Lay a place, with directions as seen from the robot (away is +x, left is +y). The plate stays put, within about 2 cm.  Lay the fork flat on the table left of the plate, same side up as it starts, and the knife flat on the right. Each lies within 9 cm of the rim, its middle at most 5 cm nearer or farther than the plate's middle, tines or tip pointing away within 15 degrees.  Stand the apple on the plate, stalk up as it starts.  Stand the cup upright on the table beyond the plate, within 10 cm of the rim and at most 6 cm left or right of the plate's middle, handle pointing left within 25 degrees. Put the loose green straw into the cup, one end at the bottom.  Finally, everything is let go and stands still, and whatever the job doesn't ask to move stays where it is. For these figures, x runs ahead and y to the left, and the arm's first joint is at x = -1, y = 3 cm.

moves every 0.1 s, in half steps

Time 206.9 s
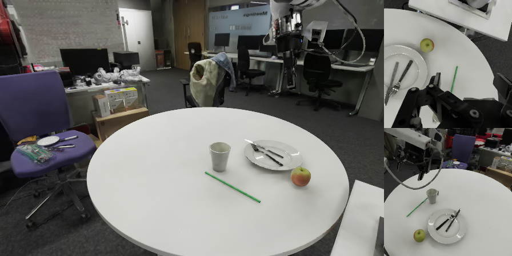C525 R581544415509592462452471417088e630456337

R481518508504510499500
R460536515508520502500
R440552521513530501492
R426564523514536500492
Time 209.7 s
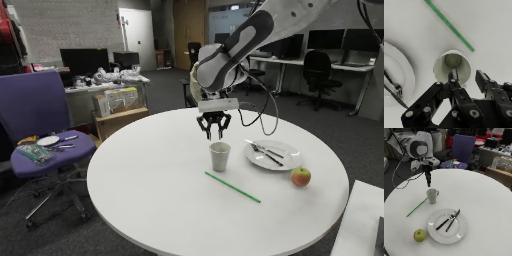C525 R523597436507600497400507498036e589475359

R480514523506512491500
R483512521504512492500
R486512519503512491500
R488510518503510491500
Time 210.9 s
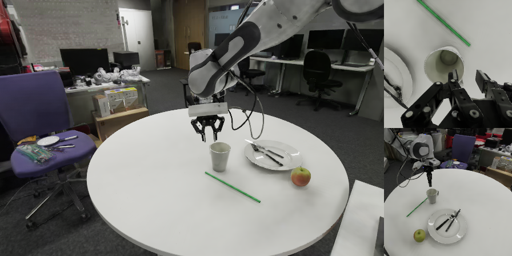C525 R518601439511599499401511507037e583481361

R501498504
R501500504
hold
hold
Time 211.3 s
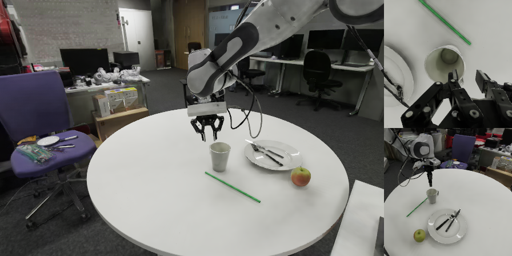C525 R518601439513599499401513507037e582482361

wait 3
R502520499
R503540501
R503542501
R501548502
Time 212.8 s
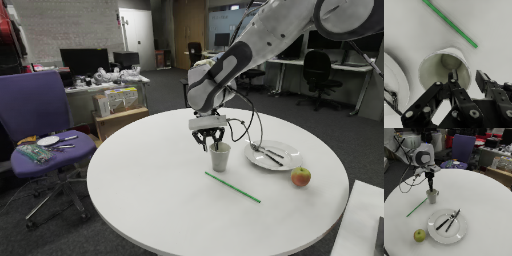C525 R520613439516599499401516506037e578487364

R497522499500502507500
R496518501501502509500
R494512499501502509500
R494508499501502509500
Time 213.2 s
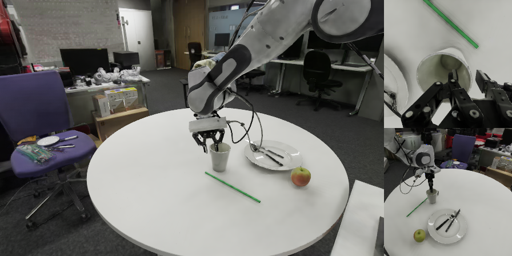C525 R520615440516599499401516506037e578488364

R496506498500502507500
R496506498500502507500
R496506498500502507500
R498506497500502507500
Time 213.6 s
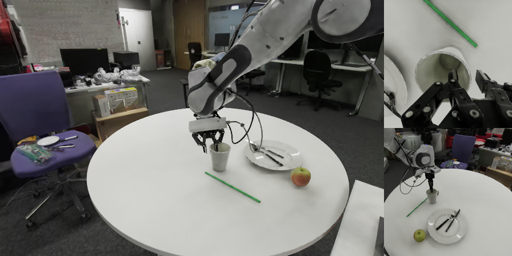C525 R520615440515599500401515507037e578488364

R498506494499502506500
R501502494
R499498496
R499496496
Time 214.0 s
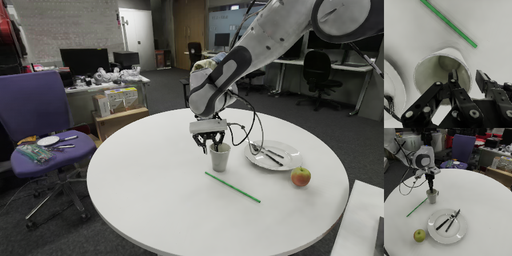C525 R520616440513599500401513508037e578488364

R498494497
R499494496
R501494497
R501494497
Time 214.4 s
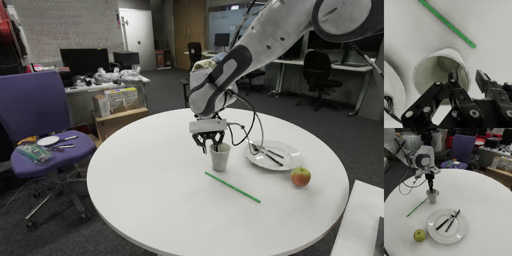C525 R520616440513599500401513508037e578488364

R502496499
hold
hold
hold
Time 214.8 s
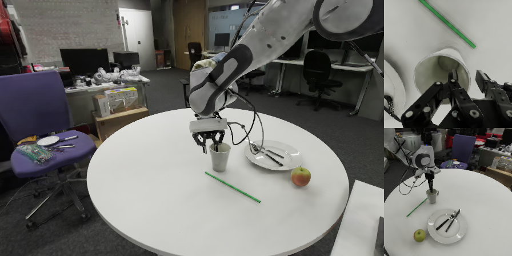C525 R520616439512599500401512507037e579487364

hold
hold
hold
R502500499500500500464
R502500499500500500464
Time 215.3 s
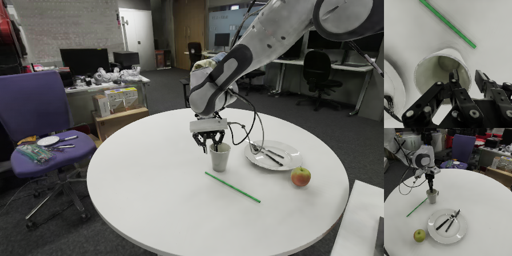C525 R520616439512599499401512507029e579487364

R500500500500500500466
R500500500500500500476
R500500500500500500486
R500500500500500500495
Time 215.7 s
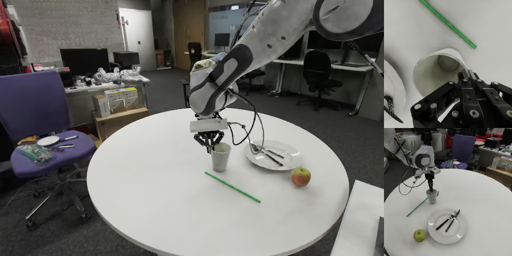C525 R520616439512599499401512507005e579487364

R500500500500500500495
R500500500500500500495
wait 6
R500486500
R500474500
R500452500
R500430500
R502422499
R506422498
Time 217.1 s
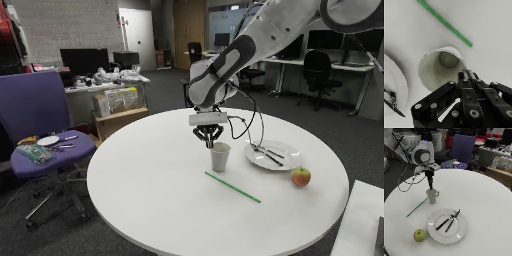C525 R519608439511599499401511507002e581484363

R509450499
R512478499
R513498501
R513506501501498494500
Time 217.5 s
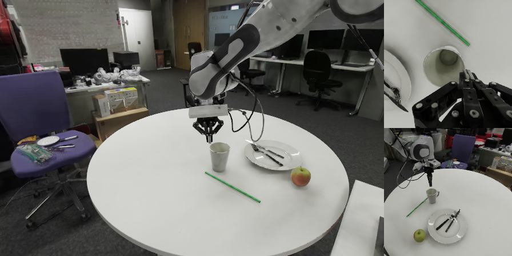C525 R518603439510600499401510507001e583481361

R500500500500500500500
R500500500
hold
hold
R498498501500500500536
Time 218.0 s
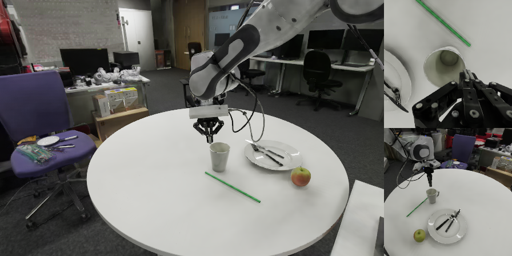C525 R519603439510599498401510507002e583481361

R498498501500500500536
R498498501500500500533
R498498501500500500524
R498500501500500500515
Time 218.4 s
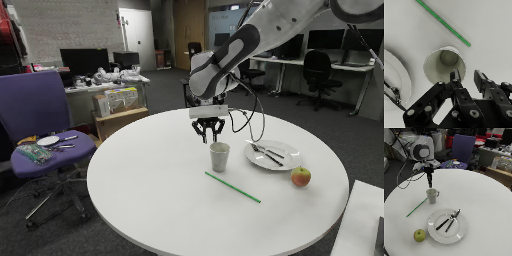C525 R519603439510599498401510507034e583481361

R498500501500500500506
hold
hold
hold
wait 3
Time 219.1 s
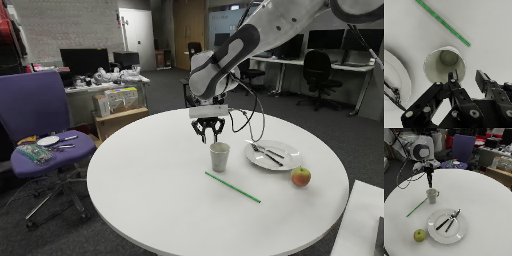C525 R519603439510600498401510507037e583481361

hold
R499516503501500497500
R496532505501500494500
R499546506
R500554507
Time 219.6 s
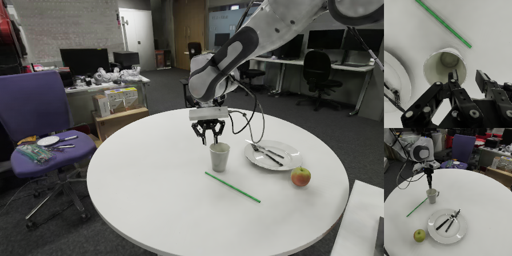C525 R519605438511599498401511507037e582482362

R499552510
R495542513
R491536516
R491532516
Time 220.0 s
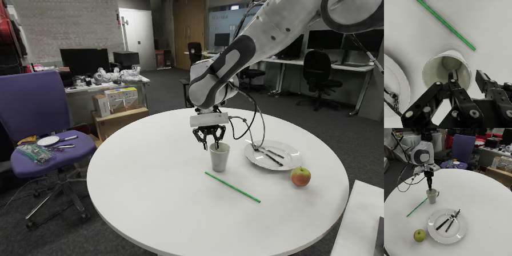C525 R520610437513599497401513506037e580484362

R491530516
R490528514
R490528514
R490528514
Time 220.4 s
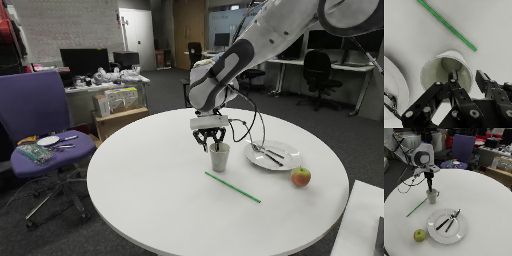C525 R521613437513599497401513507037e580485363

R490524514
R490520514
R490516514
R490512514
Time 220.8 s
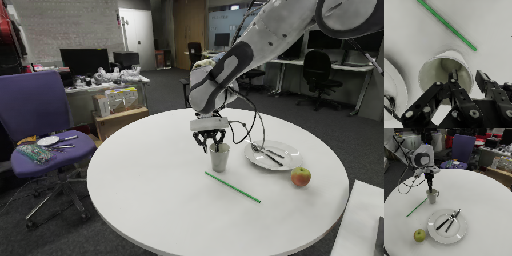C525 R520614438513599498401513507037e579486363

R491510511
R494508509
R496504505
hold
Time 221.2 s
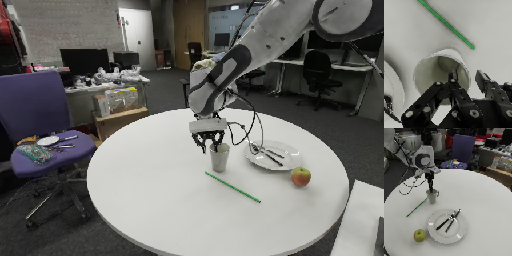C525 R519616439512599499401512507037e578487364

hold
hold
hold
hold
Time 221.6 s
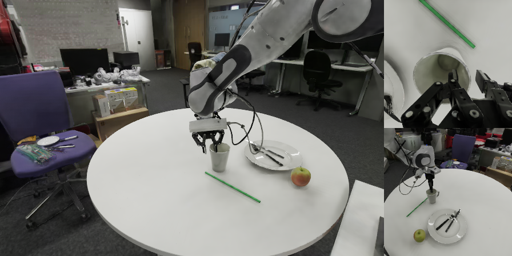C525 R519616440512599499401512507037e578488364

hold
hold
hold
hold
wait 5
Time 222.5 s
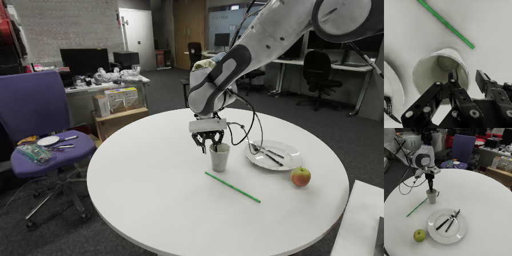C525 R519616439512599499401512507037e578488364

R502498499500500500464
R502498499500500500464
R502498499500500500467
R502498499500500500477
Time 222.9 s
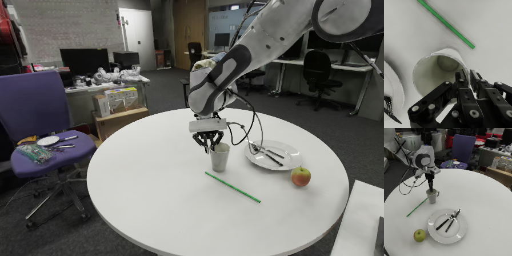C525 R519616439512599499401512507010e578488364

R502498499500500500486
R502498499500500500495
R502500499500500500495
R501500497500500500495
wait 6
R501486497
R502474499
R502452499
